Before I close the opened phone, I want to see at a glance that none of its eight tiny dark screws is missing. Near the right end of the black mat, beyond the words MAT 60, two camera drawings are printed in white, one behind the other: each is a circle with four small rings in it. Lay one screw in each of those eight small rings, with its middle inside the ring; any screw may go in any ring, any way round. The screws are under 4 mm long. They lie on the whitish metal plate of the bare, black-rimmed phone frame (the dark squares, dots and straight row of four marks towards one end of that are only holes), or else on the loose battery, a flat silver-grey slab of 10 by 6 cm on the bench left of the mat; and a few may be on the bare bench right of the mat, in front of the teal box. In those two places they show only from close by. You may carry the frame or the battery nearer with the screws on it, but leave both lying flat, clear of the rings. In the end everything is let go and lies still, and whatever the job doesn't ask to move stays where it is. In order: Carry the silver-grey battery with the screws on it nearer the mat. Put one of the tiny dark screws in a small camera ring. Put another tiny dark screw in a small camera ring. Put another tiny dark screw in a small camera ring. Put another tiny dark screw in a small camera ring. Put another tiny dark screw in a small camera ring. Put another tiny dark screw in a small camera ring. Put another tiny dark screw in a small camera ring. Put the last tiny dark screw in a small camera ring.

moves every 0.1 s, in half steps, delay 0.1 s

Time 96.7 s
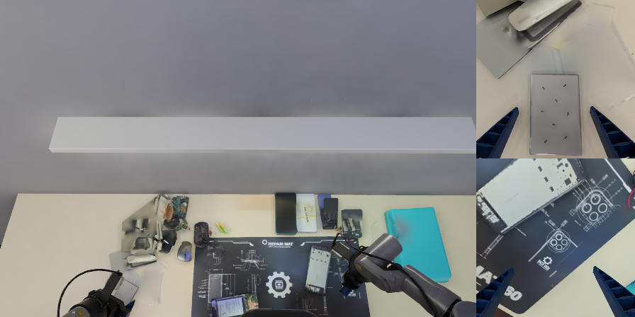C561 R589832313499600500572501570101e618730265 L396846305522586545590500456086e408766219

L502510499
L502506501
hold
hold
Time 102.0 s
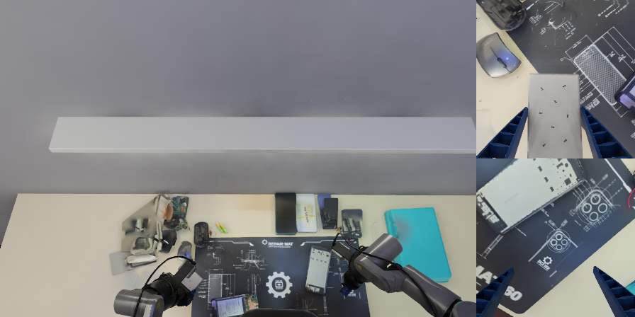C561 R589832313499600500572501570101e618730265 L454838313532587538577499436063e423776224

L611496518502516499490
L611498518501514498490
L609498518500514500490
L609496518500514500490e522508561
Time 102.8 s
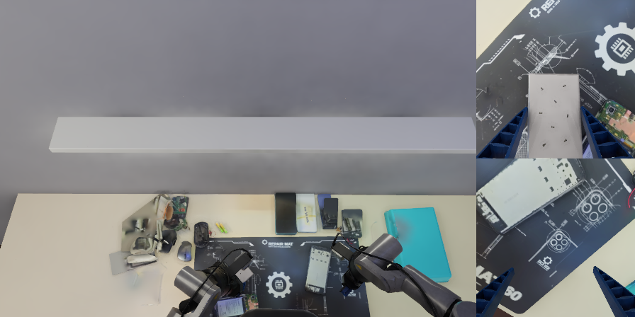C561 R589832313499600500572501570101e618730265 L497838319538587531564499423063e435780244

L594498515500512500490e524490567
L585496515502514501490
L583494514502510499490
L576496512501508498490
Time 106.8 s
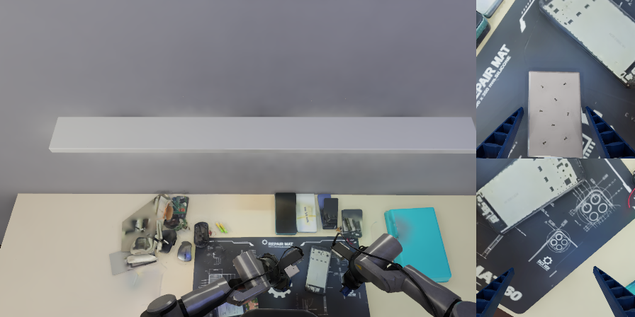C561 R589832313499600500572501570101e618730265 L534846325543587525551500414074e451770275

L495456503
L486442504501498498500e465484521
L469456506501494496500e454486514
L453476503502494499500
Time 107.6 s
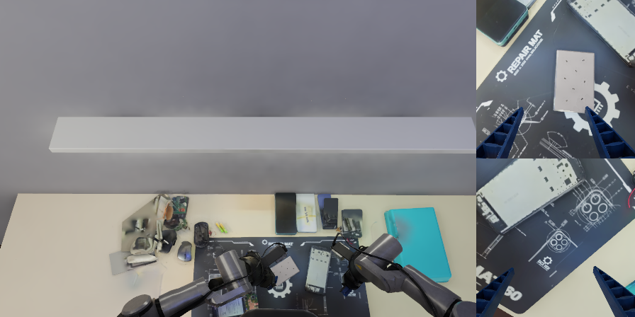C561 R589832313499600500572501570101e618730265 L519836325541586530558500419074e434768274

L399490504501484498500
L394482504501482498500e425492451
R486504504500500500460 L393474504501482498500e428488446
R473506507500500500460 L389472501501480498500
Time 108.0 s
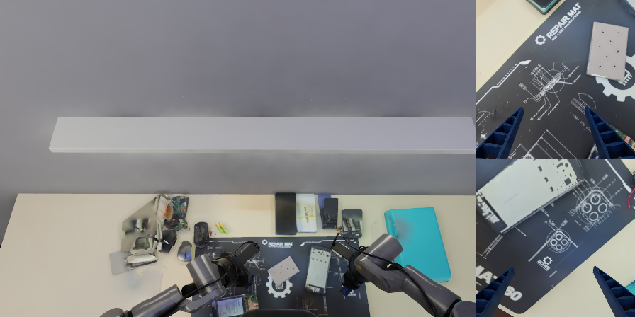C561 R589832313500600500572500570094e617731265 L498834326538585535568500426074e419767266

R444512513500498500460 L389470503502480499500
R426516518500498500460 L393470502501482498500
R401518523499498502460 L398470501501484498500
R394520527499498502470 L401472504502484499500e448464451
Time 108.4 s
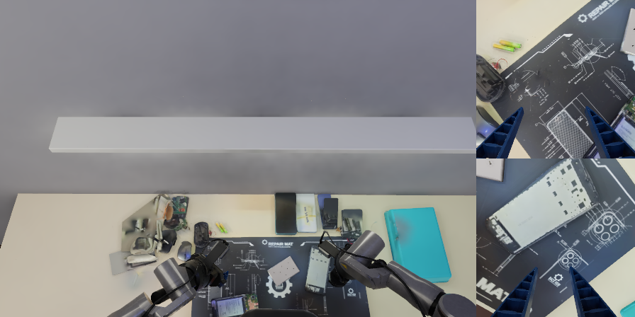C561 R578834316500600500572500569032e611736270 L475828326534585541577500436074e404761256

R388522527499498502485 L412476503502484499500e460470453
R390522526499500502495 L420476502501486498500
R401518525 L433480501501488498500
R412516522 L443482502502490501500
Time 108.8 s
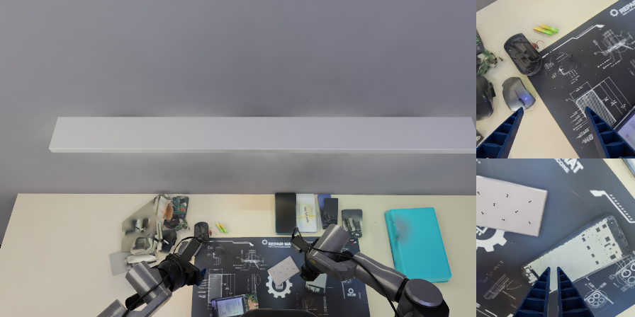C561 R556839321499600499572501569008e598743280 L457823327530584545583500444074e395753248

R437512517e447504532 L465488500501494498500
R455508510e461496526 L477490501
R481504507 L489496501
R491502502 L498498501e504506495
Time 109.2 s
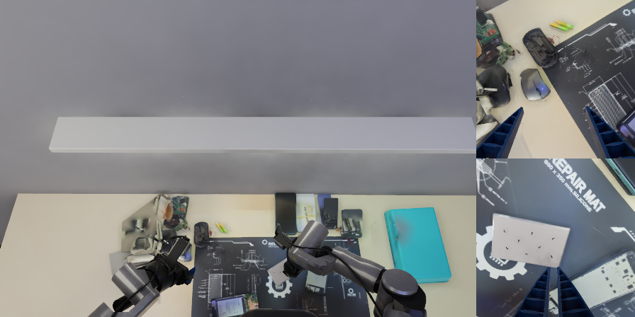C561 R545841324499600499572501570008e589745285 L450821327529584546585499447074e392749245

Le505510497
hold
hold
hold
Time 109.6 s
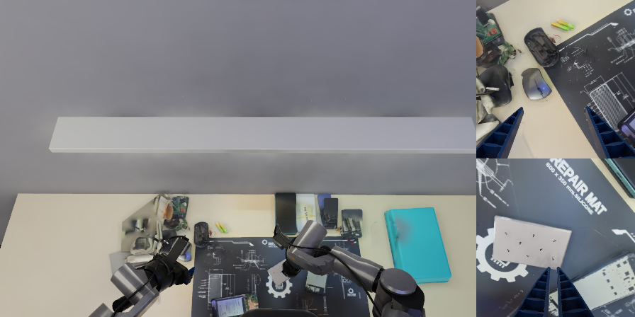C561 R545841325499600499572501570008e588745286 L450821327529584546585500447074e392749244

R493508504
R490518507
R493520504
R498518501
R501516498
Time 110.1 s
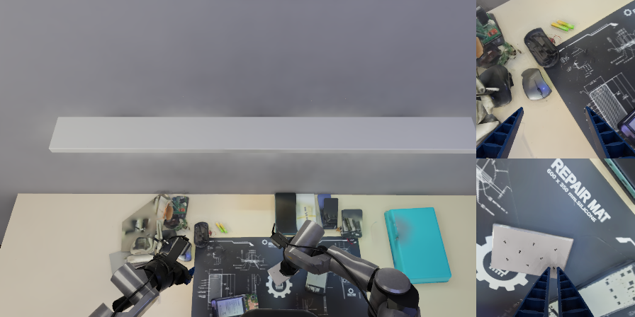C561 R543844326499600500572501570008e585746286 L450821327529584546585499447074e392749244

R501514496
R501510496
R502508494
R502506494
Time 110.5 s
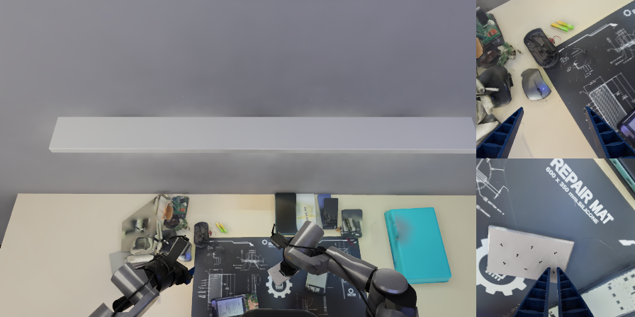C561 R543846326499600500572501570008e585747286 L450821327529584546585499447074e392749244

R502506494
R502506494
R502506494
R502506494
R502506494
R502506494
R502506494
R502506494
R502506494
R502506494
R502506494
R502506494
R502506494
R502508492
R502508492
R502508492
R502508492
R502508492
R502508492
R502508492
R502508492
R502508492
R502508492
R502508492
R502508492
R502508492
R502508492
R502506492
R502504492
R502504492498500499495
R502504492498500499495
R500504492
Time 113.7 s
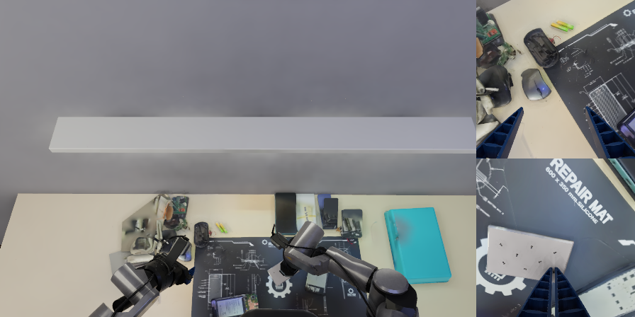C561 R543846326499600500572501570002e585747286 L450821327529584546585499447074e392749244

R500504492
R500504492
R502504494
R501498496
R501492498
R500482500
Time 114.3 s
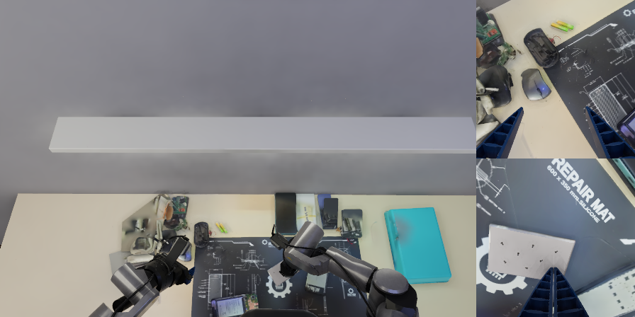C561 R543846325499600499572501570001e585747286 L450821327529584546585499447074e392749244

R500472506
R499478510
R500488508
R500494506
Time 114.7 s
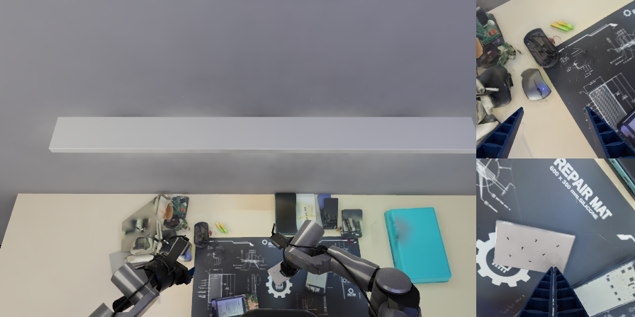C561 R543843325499600498572502570001e586746286 L450821327529584546585499447074e392749244

R500496506
R500496506
R500496506
R500496506
R501498504
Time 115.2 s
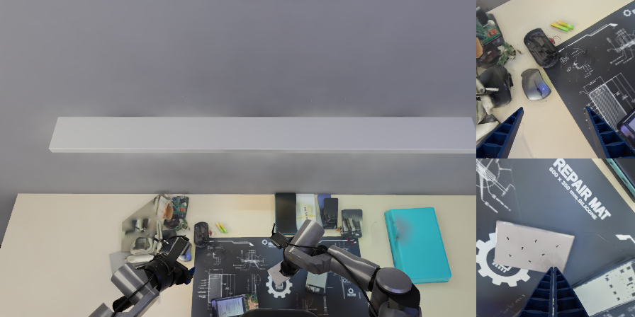C561 R543842325499600499572502570001e586746286 L450821327529584546585499447074e392749244

hold
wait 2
R513500504
R525500507
R552502515
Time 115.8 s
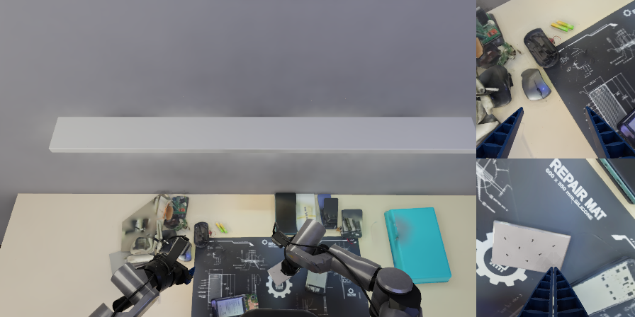C561 R545842326499600499571501570001e587745286 L450821327529584546585499447074e392749244

R571504521
R592502527
R600502529
R604502530
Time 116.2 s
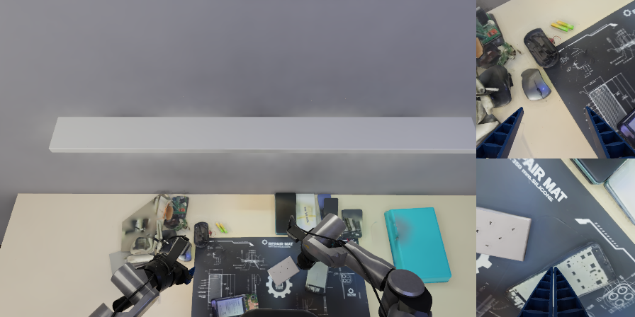C561 R559842331499600499571501571001e592743284 L450821327529584546585499447074e392749244

R604502530
R592506529
R584508525
R558516517
